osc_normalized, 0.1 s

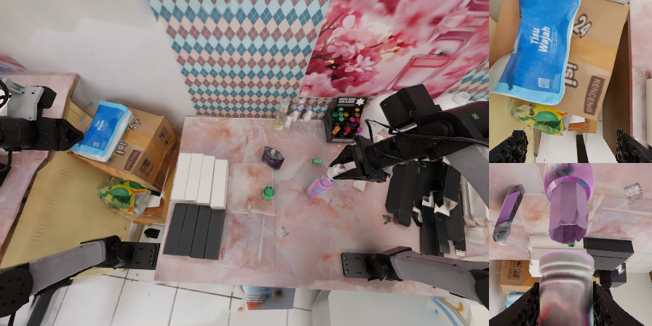R 229 -220 232, -7 57 -82, -100 -10 1, 34. L 274 441 301, 46 -1 -89, -1 -100 0, 59. Camera 50 -2 712, 37 3 -93, 4 -100 -2

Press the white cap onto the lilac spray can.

[-0.001, 0.001, -0.024, 0.000, 0.000, 0.000, 1.00, 0.000, 0.000, 0.000, 0.000, 0.000, 0.000, -0.29]
